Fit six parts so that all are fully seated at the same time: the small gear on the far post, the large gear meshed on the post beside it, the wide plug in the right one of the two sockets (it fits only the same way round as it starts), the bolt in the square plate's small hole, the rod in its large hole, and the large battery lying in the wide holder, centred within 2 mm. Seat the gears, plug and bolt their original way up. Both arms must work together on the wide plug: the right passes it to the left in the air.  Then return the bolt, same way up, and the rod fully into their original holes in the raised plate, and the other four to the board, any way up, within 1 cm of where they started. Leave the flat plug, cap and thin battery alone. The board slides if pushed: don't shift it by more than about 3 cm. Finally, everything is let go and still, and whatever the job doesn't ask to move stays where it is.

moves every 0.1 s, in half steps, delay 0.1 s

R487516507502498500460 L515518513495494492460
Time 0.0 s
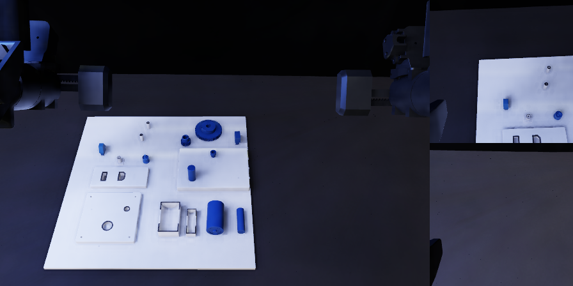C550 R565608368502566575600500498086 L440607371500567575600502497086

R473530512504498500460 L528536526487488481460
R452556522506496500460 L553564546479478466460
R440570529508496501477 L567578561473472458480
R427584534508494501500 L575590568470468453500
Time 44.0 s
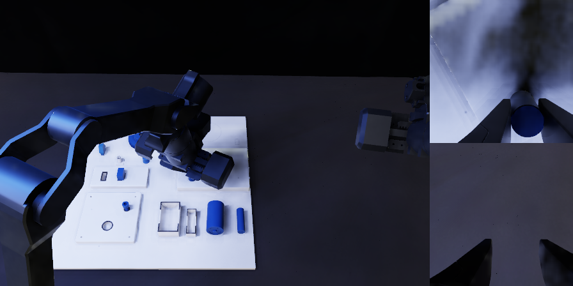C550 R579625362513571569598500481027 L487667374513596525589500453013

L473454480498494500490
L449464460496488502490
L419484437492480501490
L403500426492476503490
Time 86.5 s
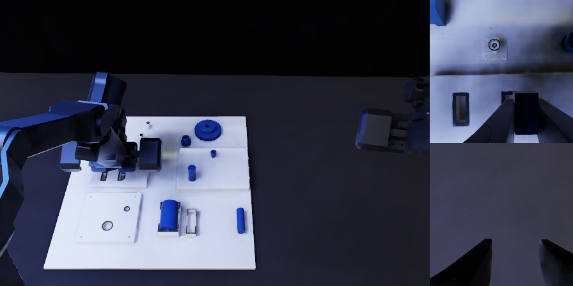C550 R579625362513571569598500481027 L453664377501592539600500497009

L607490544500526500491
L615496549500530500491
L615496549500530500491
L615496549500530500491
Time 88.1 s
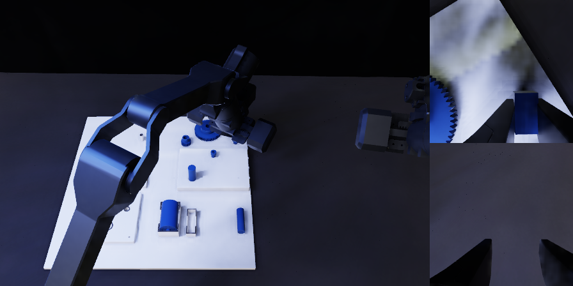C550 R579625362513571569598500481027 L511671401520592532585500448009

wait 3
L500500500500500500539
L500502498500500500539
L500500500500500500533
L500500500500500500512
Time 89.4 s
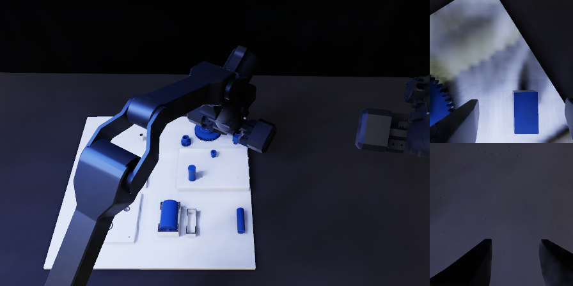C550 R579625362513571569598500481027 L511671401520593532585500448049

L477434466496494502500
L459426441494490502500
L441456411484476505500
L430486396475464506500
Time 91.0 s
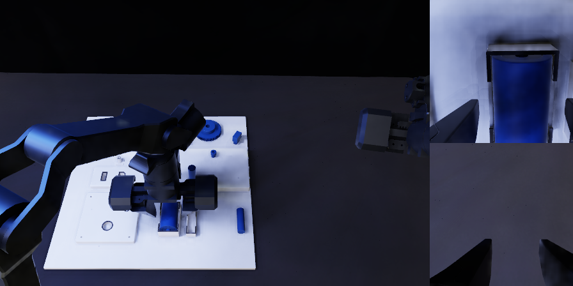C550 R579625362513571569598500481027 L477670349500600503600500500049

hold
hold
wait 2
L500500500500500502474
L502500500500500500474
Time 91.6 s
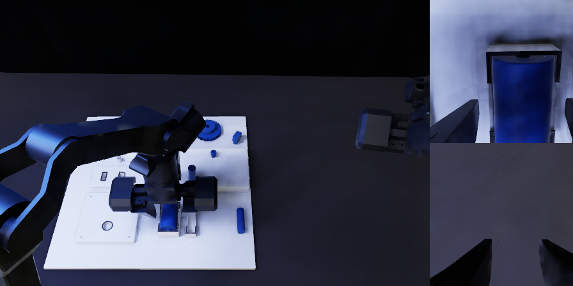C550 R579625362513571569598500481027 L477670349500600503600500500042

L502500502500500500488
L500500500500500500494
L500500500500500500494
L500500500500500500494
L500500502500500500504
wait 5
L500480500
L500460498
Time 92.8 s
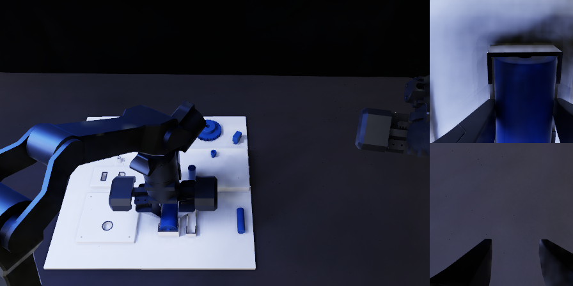C550 R579625362513571569598500481027 L477670349500600503600500500029

L514448499
L526448498
L568472499500502500500
L600498500500504500500
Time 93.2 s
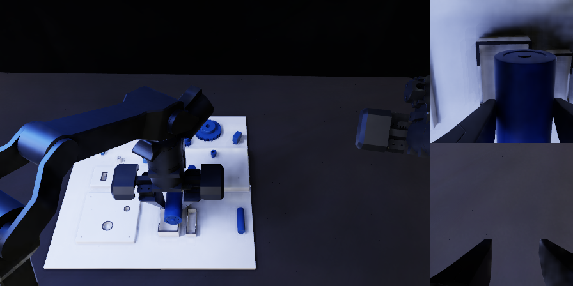C550 R579625362513571569598500481027 L481661349500600503600500499029

L596524498
L574532500500502498500
L538538501
L514538501
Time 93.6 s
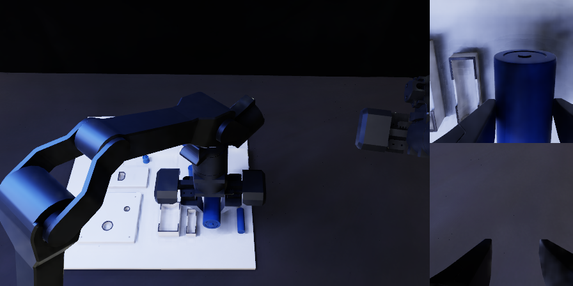C550 R579625362513571569598500481027 L498665349500600503600500497029

L500530502
L498520500
L498510498
hold
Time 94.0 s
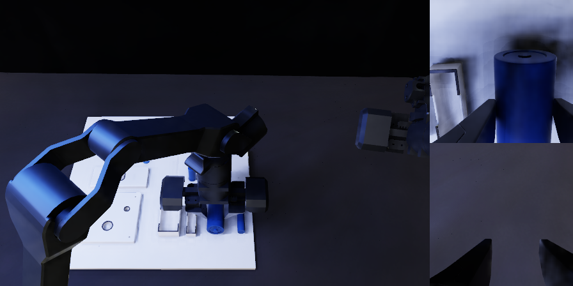C550 R579625362513571569598500481027 L499670349501600503600499497029

hold
hold
hold
L500502500500500502522
L500502500500500502522
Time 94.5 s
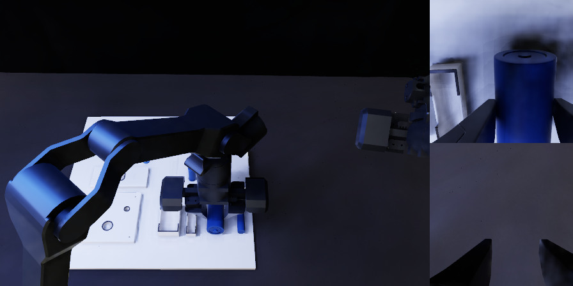C550 R579625362513571569598500481027 L499670349501600503600499497033

L500500500498500500514
L500496502
hold
hold
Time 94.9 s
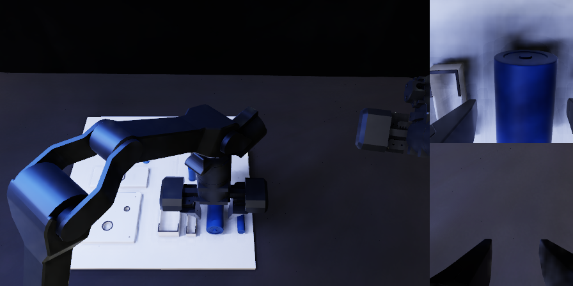C550 R579625362513571569598500481027 L499671349500600502600500497051

hold
L500474500
L500450498
L501428488517522493500
L502422478533542487500
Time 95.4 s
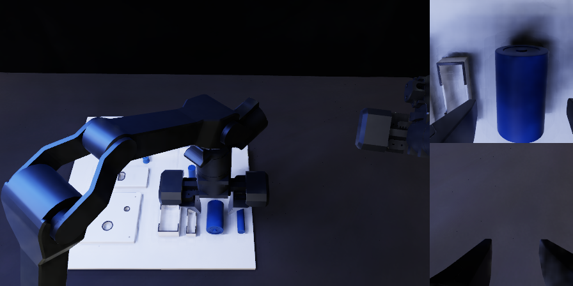C550 R579625362513571569598500481027 L499664349501600504600499495051

L502418472546560482500
L501414468550566482500
L501414468550568482500
L501416468548566482500
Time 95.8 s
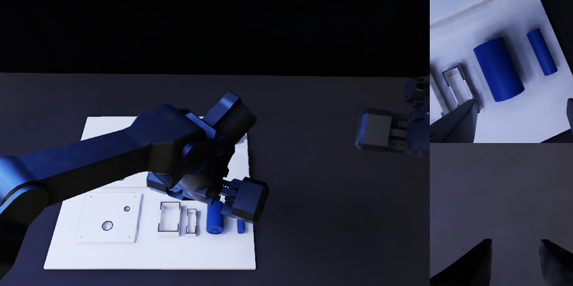C550 R579625362513571569598500481027 L499647343521593529589494454051

L502436474537550485500
L501454482527536490500
L501480490512516495500
L500494496
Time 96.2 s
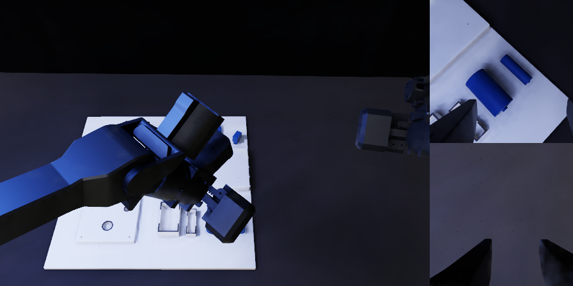C550 R579625362513571569598500481027 L500635339541582539570500428051

hold
hold
hold
hold
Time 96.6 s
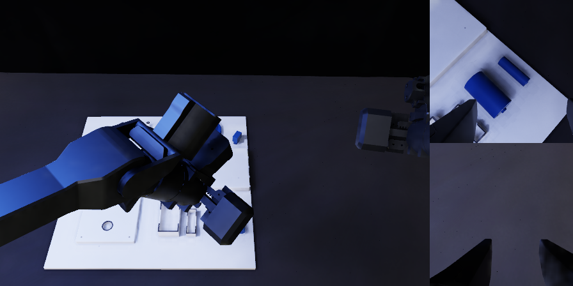C550 R579625362513571569598500481027 L500635339542582539569500427051

hold
hold
hold
hold
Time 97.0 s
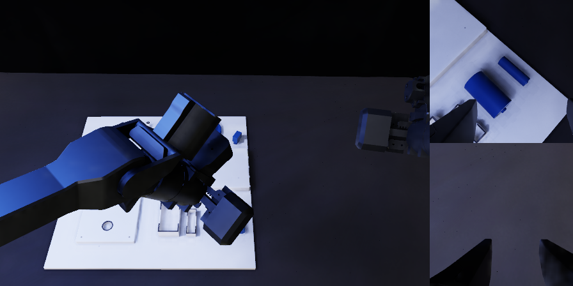C550 R579625362513571569598500481027 L500635339542582539569500427051

hold
hold
hold
hold
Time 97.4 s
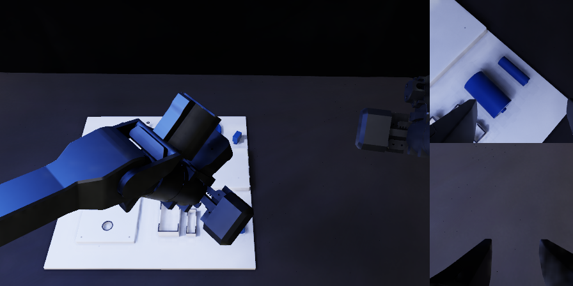C550 R579625362513571569598500481027 L500635339542582539569500427051

hold
hold
hold
hold
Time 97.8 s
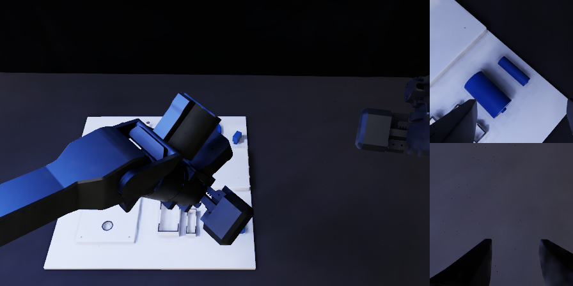C550 R579625362513571569598500481027 L500635339542582539569500427051

done
